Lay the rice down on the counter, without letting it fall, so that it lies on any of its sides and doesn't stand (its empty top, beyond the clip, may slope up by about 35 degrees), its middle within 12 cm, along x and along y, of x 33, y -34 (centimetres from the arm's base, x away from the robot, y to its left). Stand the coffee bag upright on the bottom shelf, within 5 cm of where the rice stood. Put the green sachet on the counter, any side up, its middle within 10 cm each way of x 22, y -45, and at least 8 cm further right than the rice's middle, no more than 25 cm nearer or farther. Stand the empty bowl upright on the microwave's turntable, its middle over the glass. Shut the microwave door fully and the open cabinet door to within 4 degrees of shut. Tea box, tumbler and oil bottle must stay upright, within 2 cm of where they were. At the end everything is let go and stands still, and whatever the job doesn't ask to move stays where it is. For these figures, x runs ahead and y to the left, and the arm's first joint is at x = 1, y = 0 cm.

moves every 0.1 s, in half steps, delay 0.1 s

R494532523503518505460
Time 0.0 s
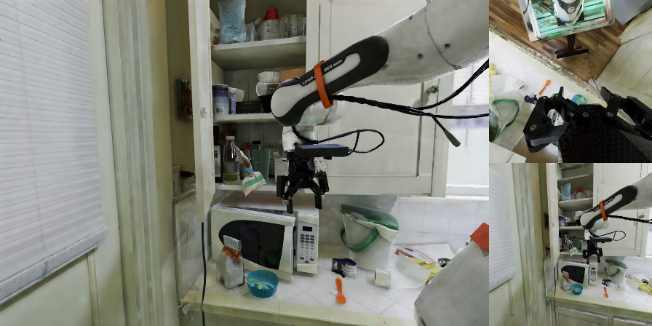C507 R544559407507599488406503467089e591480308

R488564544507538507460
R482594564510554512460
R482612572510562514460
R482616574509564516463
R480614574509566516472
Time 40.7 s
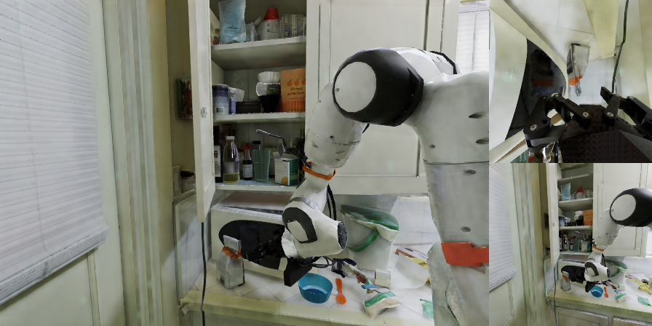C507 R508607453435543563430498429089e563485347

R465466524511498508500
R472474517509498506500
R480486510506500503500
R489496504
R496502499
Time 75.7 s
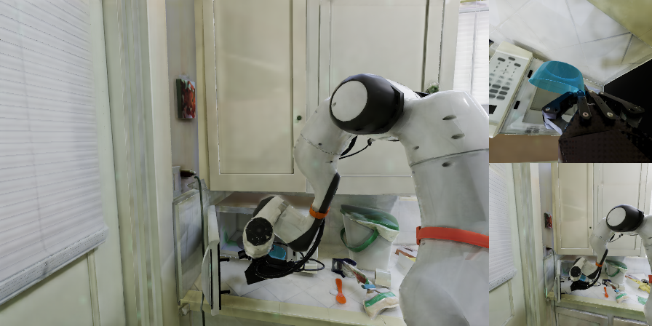C507 R513618467503560580403520488007e568493365

hold
hold
hold
hold
hold
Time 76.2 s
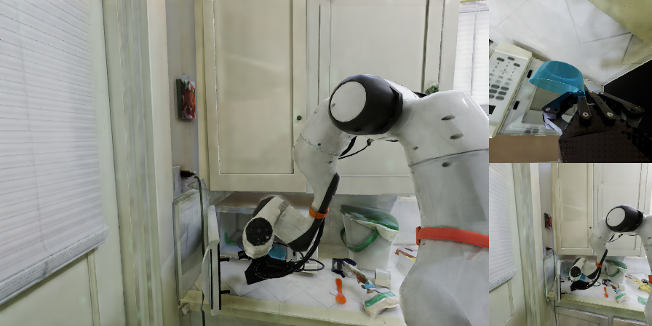C507 R513619467503560580403520488007e567493366

R497502538502504500493
R492508576
R489512612500506498493
R486522630499506496493
R483528635497506495493
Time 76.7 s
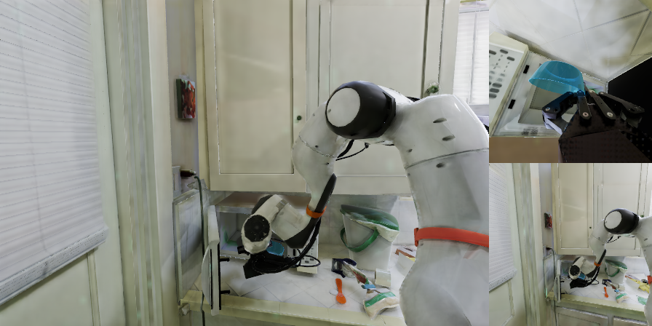C507 R513617477504558581402519491007e567496370

R479530632495504495493
R478528630494502497493
R478524630494502497493
R480520629
R480520629
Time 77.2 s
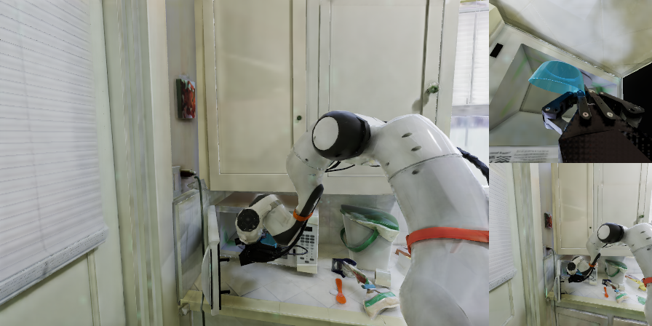C507 R510619499507558581402521493007e565509382

R483520613
R486520599
R490524575
R493524560
R497526538
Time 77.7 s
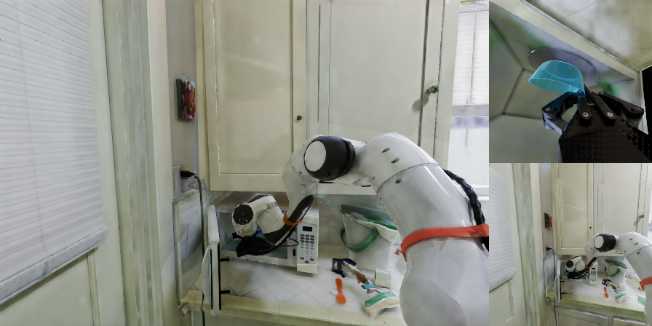C507 R507621516507558581403522493007e564521390

R500526524
R501520514
R502512509
R503506507
R504506503
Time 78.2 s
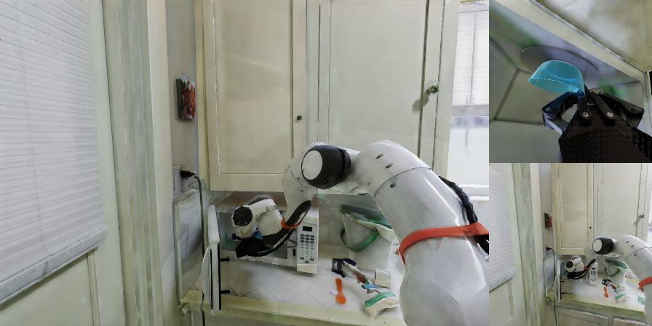C507 R507624520507558581403521493007e563526393

R504506501
R504506501
R504506501
R504506501
R504504501
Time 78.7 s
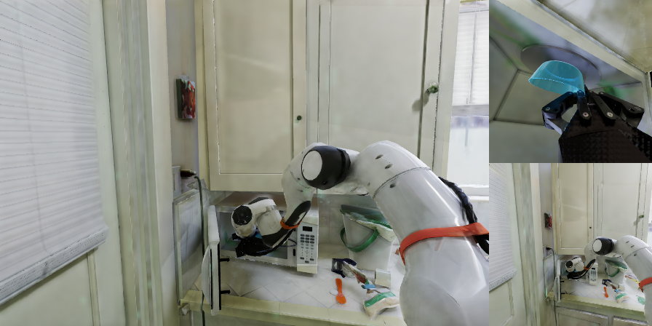C507 R507624520507559580403522493007e563526393

R504504501
R502504498
R502504498
R500504498
R500504498
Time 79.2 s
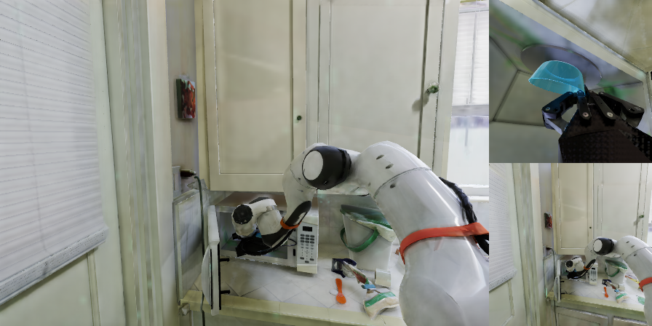C507 R507624521507560580403521493007e564527393

R500504498
R500504498
R500504498
R500504498500500500525
R500504498500500500525
R500504498500500500524
R500496500500500500515
R500486502502500500506
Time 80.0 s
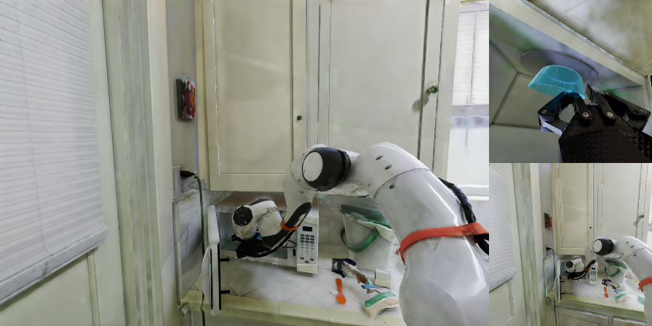C507 R507627520507560579403522493029e564527394

R499484504
R500486502
R500488500
R500490498
R500492498
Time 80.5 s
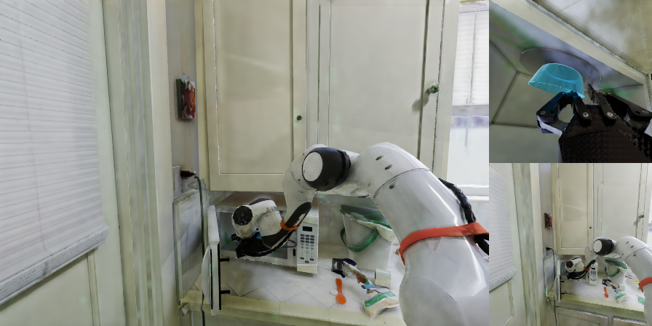C507 R507626521507560580403521493032e564528394

R500494498
R501498496
R500480469
R497462442
R498442414
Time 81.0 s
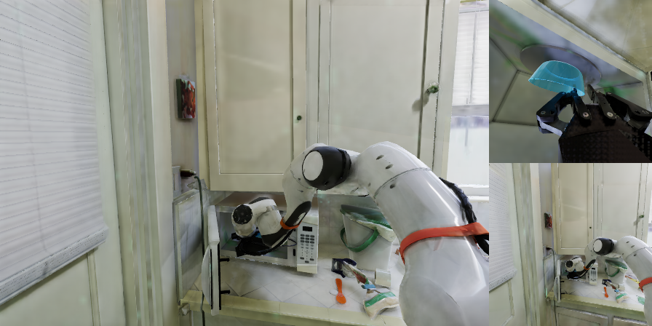C507 R506624520507560580403521493032e564525393

R501428396
R512422372
R521422353
R533426333501506496500
R540426320501506496500
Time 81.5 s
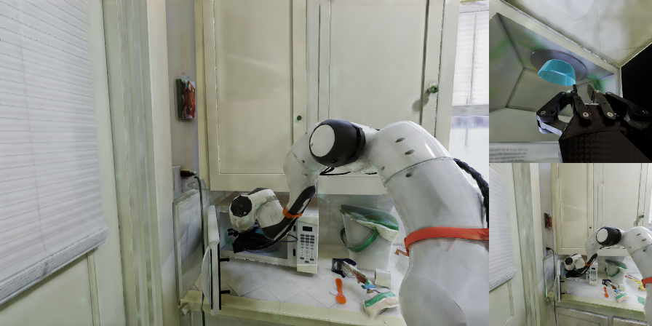C507 R503613503504561579402519490032e565510383

R539422314498510500500
R535418311494512501500
R526412316489518504500
R518408318484520507500
R509406323480520508500
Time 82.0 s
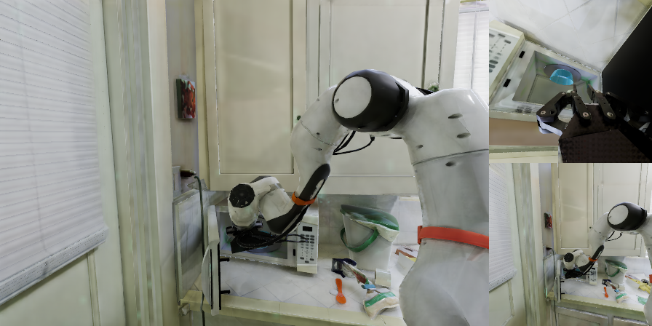C507 R504601473505566575401515493032e568491361

R504406326480520510500
R499406329478518510500
R497406331477516512500
R494408334477516512500
R492410336480516510500
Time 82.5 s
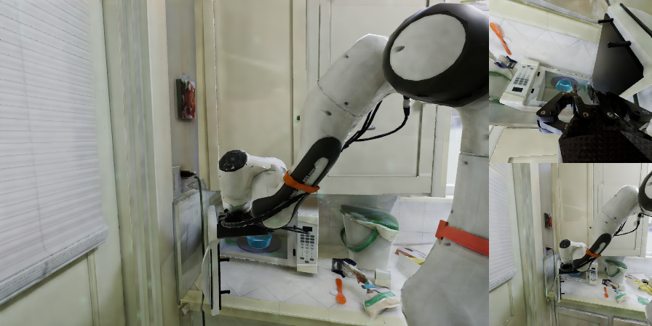C507 R500585442506578562400505503032e572480333

R465424349482516507500
R438438364485514505500
R406464393487512504500
R381482421489510502500
R362494442489512502500
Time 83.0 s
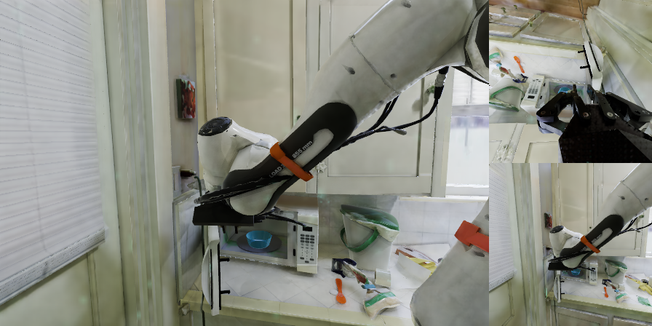C507 R491573416506583555401500511032e576479314

R346502453487512502500
R354522485487512502500
R366540518490510500500
R406560558492510500500
R439574584494508501500
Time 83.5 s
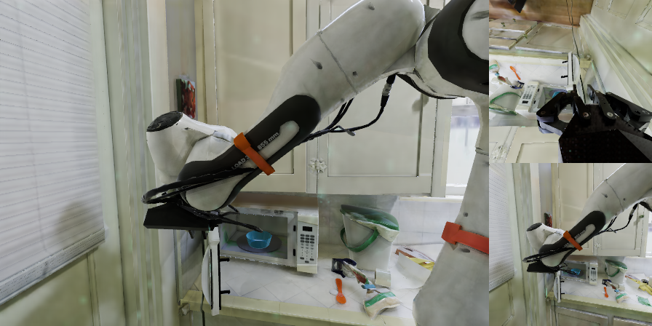C507 R470573408508585552401500515032e568480326

R464578597494506501500
R477576601496506501500
R475550577
R474528550
R473510525
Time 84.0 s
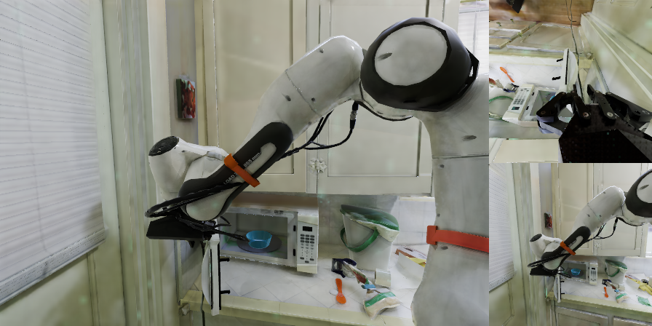C507 R468587422511587549402502518032e561484342

R475498514
R477496512
R480496510
R480500508
R485504505
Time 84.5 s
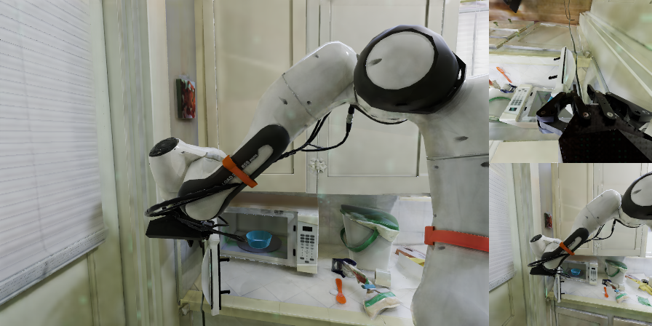C507 R466586424510587549402501518032e560485345

R491506502
R498504502
hold
hold
R504496499
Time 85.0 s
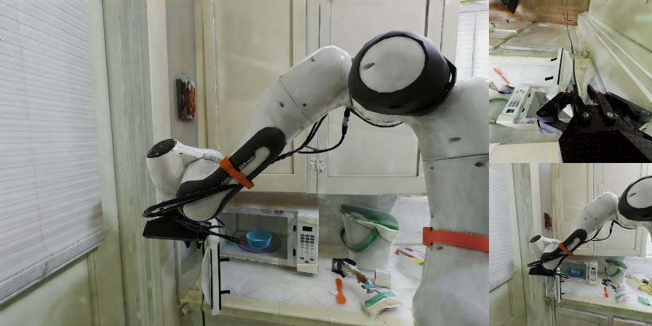C507 R464587425509587549402500518032e559486347

R504496499
R504498499
R504498499
R504498499
R506498499
R506498499
R536498503502500498468
R566498506502500498468
R594498507502498498471
R611500504500496500480
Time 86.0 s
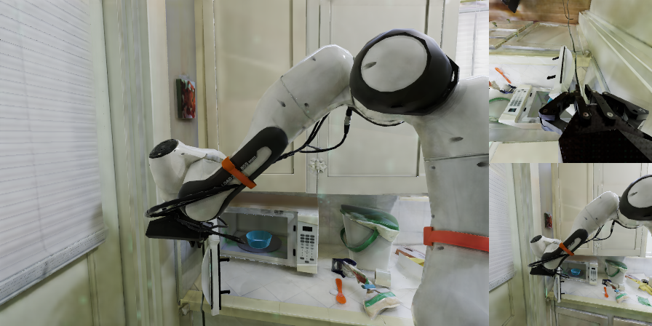C507 R467587426510586549402500520015e561485345

R633500505500496500490
R650500506
R670498515
R681498524
R682498538
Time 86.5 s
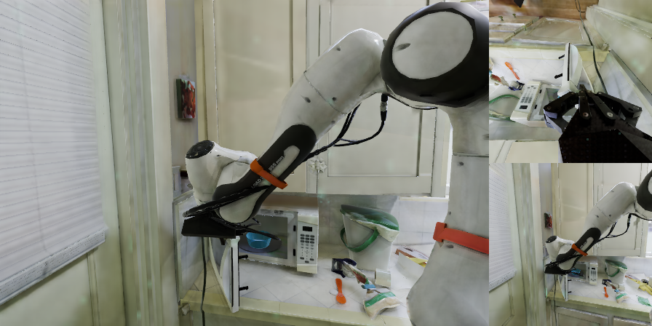C507 R489588431511586550402501520000e568481335

R679498546
R666500558
R656502568497496504500
R643502582497496504500
R633504594497494504500
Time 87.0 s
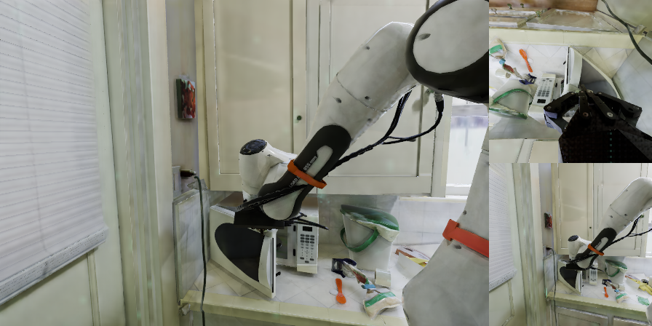C507 R521587444512586550402502520000e575479328

R615504601499494504500
R598510606497494504500
R571512601497496504500
R549512599497496504500
R531510587499494504500
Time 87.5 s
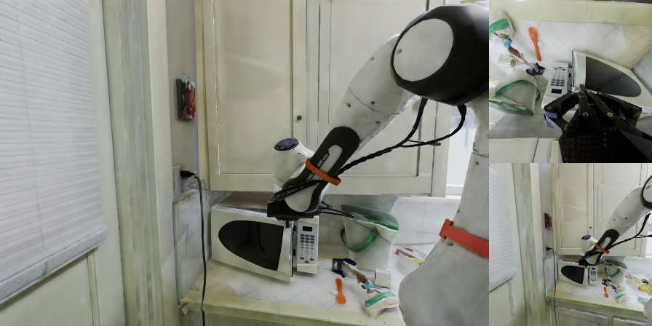C507 R543586460512586550402502520000e578479333

R522510579499494504500
R516510568499494504500
R513508561499496504500
R513508559499496504500
R514506557499496504500
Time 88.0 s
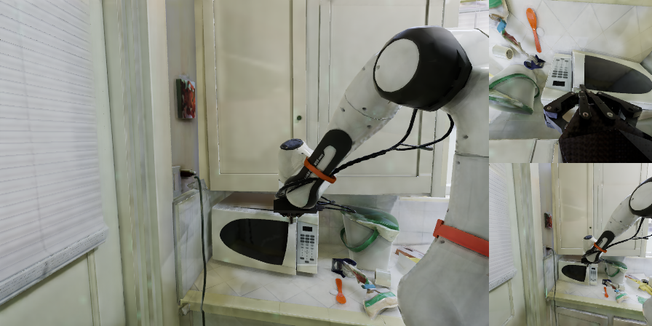C507 R548587471512586550402502520000e578481342

R508506546499496504500
R504506533499496504500
R498506522499496504500
R497506516499496504500
R499504516499496504500
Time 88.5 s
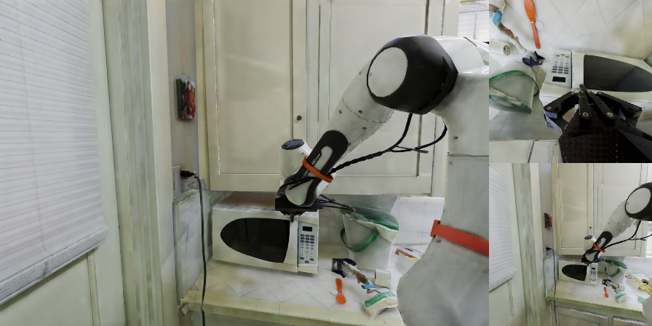C507 R550587476512586549402502520000e578482345

R499504516499496504500
R499504516
R499504516
R501502516
R501500516
